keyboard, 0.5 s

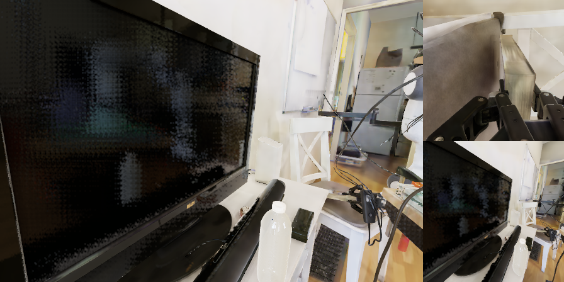R 698 483 962, -32 33 89, -9 -94 32, 28. Camera 410, 1 22 98, 100 -4 0

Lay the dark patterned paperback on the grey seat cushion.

> x28
